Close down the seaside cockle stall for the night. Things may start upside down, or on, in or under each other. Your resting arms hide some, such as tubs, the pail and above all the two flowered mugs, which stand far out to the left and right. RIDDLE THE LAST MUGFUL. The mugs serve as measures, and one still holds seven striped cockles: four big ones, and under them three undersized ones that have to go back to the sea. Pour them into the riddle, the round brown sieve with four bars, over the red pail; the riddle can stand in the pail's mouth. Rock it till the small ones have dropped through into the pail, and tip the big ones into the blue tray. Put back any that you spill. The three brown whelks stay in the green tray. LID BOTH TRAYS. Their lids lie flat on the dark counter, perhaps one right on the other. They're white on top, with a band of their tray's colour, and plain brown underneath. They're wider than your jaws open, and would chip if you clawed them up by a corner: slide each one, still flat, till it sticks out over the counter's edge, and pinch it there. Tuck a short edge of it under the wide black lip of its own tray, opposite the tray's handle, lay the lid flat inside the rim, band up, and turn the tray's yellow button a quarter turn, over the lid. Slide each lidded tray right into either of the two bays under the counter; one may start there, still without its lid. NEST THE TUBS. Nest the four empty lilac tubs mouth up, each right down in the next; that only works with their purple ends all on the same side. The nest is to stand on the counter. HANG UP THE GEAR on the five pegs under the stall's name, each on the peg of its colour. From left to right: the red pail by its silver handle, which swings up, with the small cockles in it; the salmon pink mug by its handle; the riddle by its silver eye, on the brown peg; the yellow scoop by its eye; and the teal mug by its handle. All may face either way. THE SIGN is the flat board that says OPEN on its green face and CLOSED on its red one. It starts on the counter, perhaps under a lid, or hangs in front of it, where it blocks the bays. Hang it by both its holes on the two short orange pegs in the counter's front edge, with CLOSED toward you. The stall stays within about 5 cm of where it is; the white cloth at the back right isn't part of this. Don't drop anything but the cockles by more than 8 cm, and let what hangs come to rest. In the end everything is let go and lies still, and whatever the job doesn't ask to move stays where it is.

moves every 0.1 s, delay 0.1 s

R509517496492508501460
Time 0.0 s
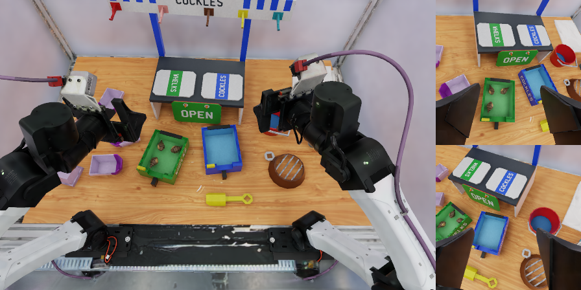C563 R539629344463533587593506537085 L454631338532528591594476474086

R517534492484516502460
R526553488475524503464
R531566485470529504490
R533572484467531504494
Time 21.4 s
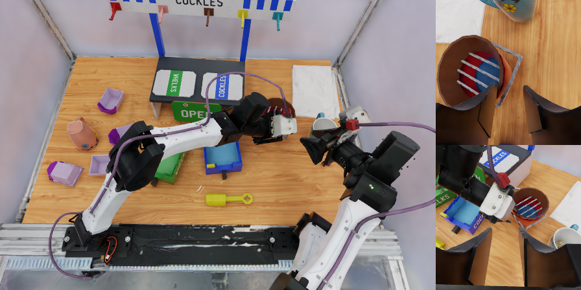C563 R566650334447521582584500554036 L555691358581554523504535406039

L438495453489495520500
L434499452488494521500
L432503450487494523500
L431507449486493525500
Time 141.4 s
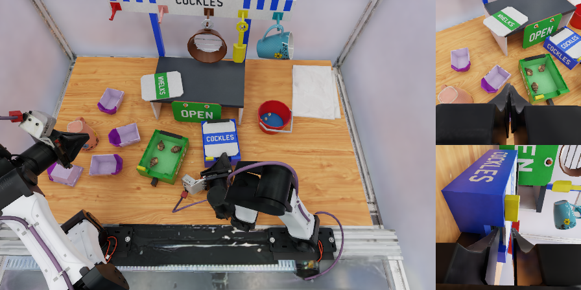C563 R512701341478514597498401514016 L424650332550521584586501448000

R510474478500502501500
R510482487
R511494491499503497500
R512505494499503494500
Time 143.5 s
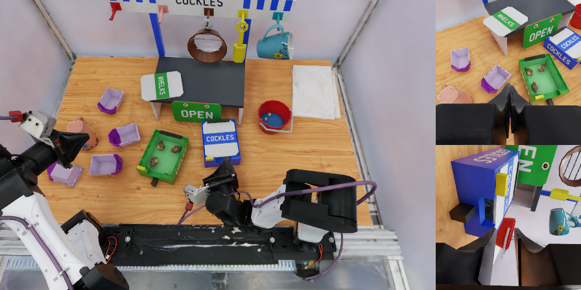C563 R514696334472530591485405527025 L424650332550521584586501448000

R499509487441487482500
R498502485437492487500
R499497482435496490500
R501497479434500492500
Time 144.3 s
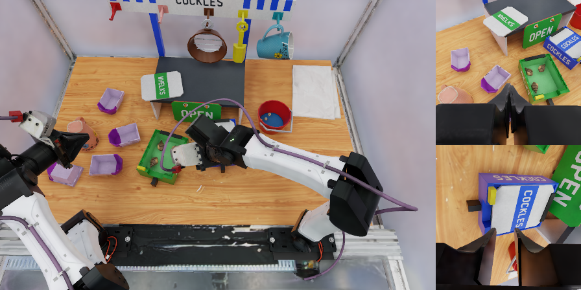C563 R506686338473591532476462589025 L424650332550521584586501448000

R489505493458511503500
R489517494472507502500
R490525492482503500500
R494522489489500500500
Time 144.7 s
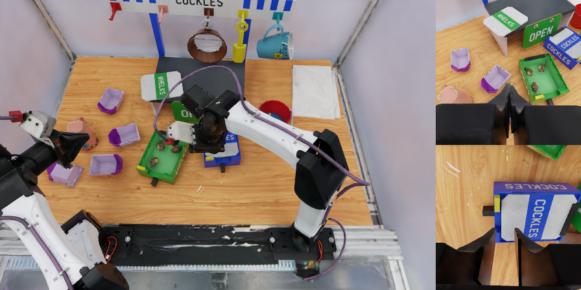C563 R503687340474597504486492599025 L424650332550521584586501448000

R496515492492500500500
R497511493493499501500
R497510493494499501500
R497510494494499501500
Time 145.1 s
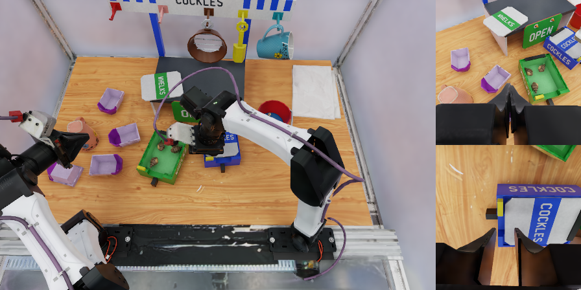C563 R503690339475597502487495599025 L424650332550521584586501448000

R497510494494499501500
R497510495495499500500
R498508496496499500500
R500504498
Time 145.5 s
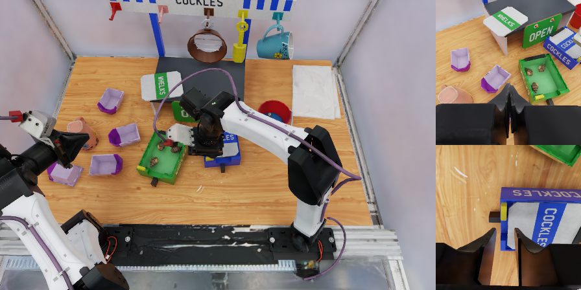C563 R502692338475597498487499599025 L424650332550521584586501448000

hold
hold
hold
hold
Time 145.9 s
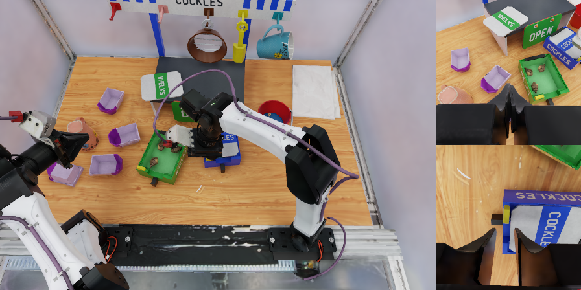C563 R502692337474597496486501599025 L424650332550521584586501448000

R496508503502502501500
R491517505503504502500
R492521503502504501500
R493520502501503500500
R494513503
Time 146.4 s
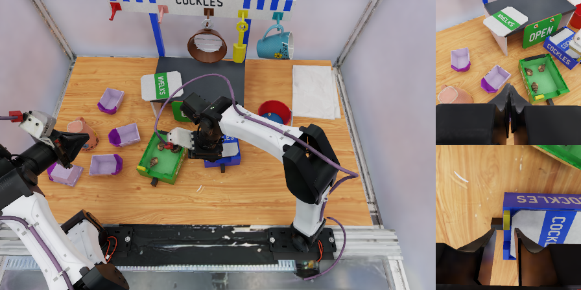C563 R502697337474597496488501599025 L424650332550521584586501448000

R495507502
R496503503
R497501502
R497501502
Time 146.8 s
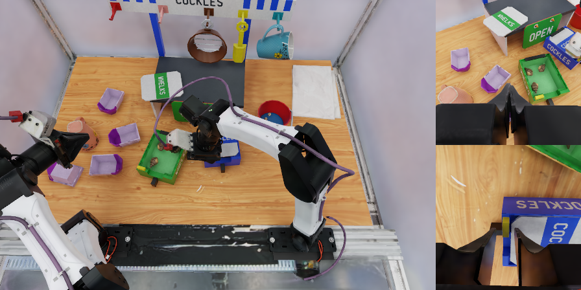C563 R501699337474597496489501599025 L424650332550521584586501448000

R498502502
R498502501501501499475
R499502502501501499475
R500501501501501499484
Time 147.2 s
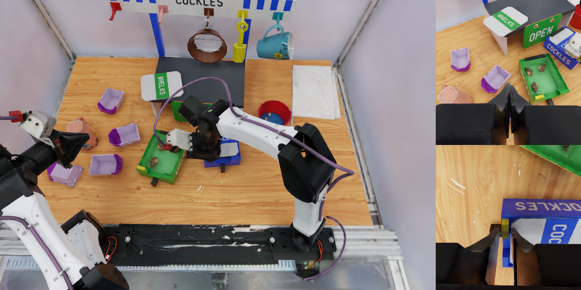C563 R500699337474596497489501599012 L424650332550521584586501448000

R500501501501500499492
R500501501501500499492
R500501501500499500492
R500501504501510500492
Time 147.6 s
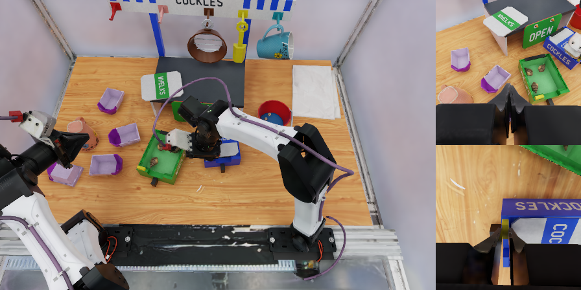C563 R500699337474597497490500600009 L424650332550521584586501448000

R500500506501521500492
R500500507501532500491
R501500507500539501492
R503501507500543501491
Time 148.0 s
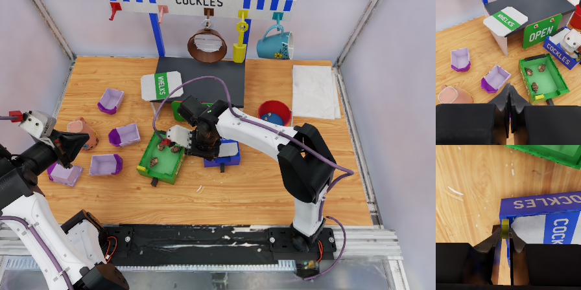C563 R500699338474597502507500600009 L424650332550521584586501448000

R504501507500544501491
R505501506500545501491
R506501506500545501491
R507501506501546501491
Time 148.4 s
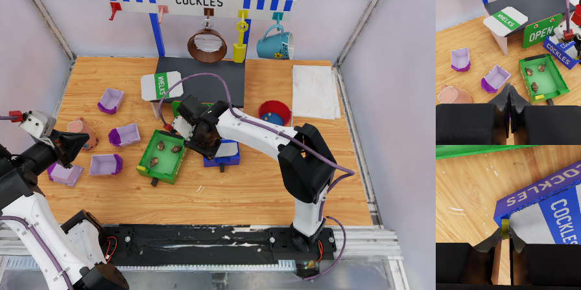C563 R500699339477597511544500590009 L424650332550521584586501448000

R508501505501546501491
R508501505501546500491
R509501504500546500491
R510500504500546500491
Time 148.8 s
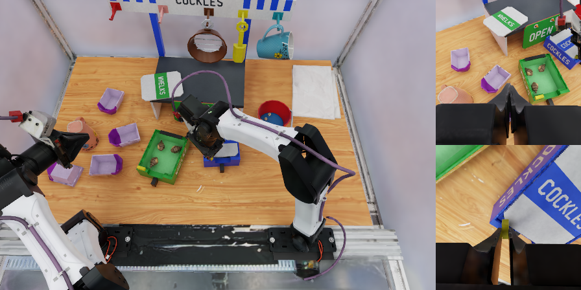C563 R501699340484597519576500565009 L424650332550521584586501448000

R510501504500546500491
R510501503500544500491
R509500502500542500491
R508500502500533500491
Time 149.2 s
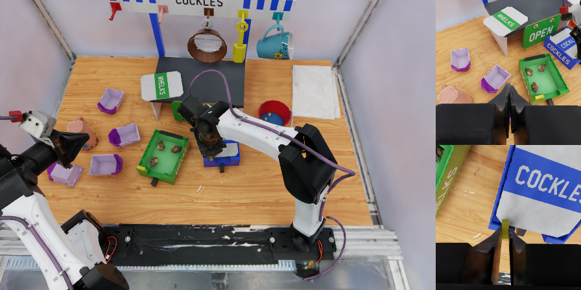C563 R502699341492597525595500531009 L424650332550521584586501448000

R506500502499526500491
R505500501499517500491
R504500501499511499491
R504500501499507499491
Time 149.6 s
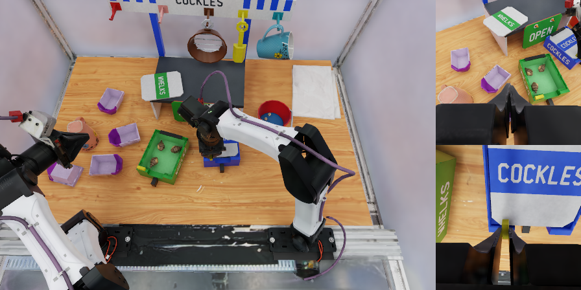C563 R503699341497596527600501510009 L424650332550521584586501448000

R504500501499504499491
R504500501499503499491
R503500501499503499491
R503500501
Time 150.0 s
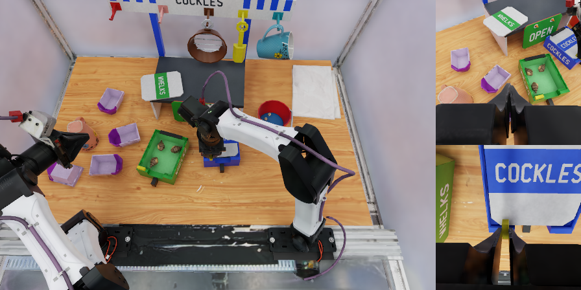C563 R503699341498596527600501507009 L424650332550521584586501448000

R503500501
R503500501
R503500501
R503500501
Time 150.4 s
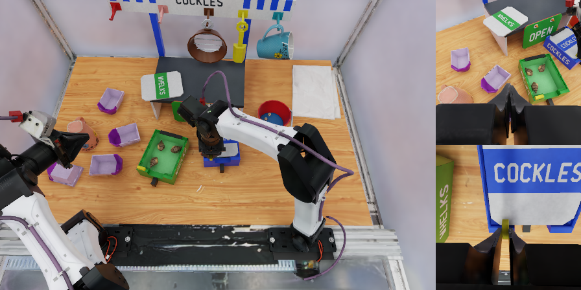C563 R503699341498596526600500505009 L424650332550521584586501448000

R503500500
R503500500
R503500500
R502500499
R502500499
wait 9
R501500499500499500515
R501500499500499500515
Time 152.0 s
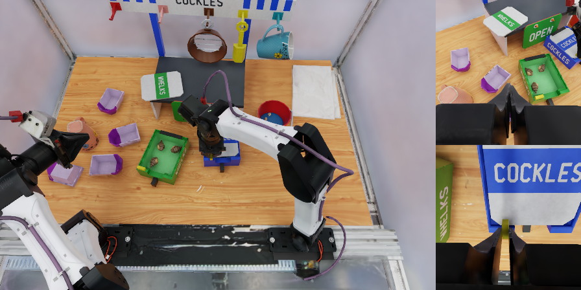C563 R503699341498596526600501504009 L424650332550521584586501448000

R501500499500499500514
R497499500
R494499500
R494499500
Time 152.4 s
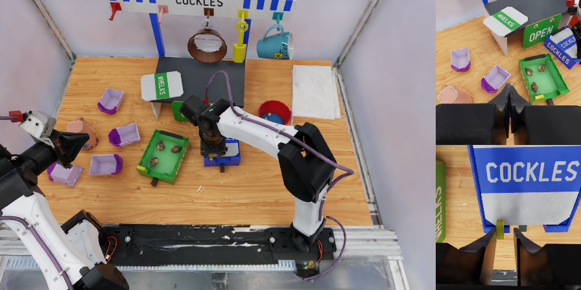C563 R505700341500597525600499503023 L424650332550521584586501448000

R495499500
R496499501
R496498502
R498488496500500500500
R500479491499500499500
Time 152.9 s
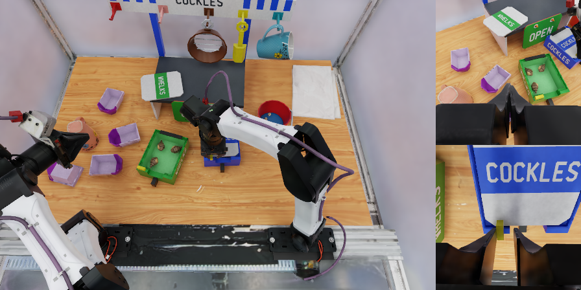C563 R505700341500597525600499504023 L424650332550521584586501448000

R498471494502500500500
R494464500505501502500
R494466507518503505509
R495469511529504507509
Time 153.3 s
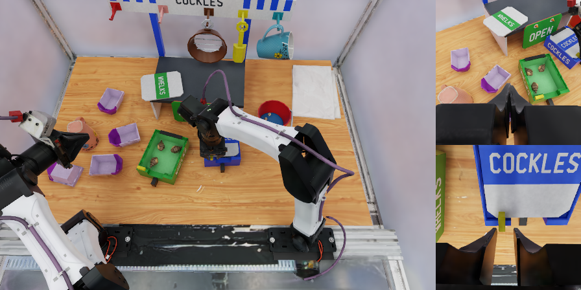C563 R505697340501597524600498506024 L424650332550521584586501448000

R500474503540505508506
R503478498547506509500
R503483495552508511500
R502485495554509513500
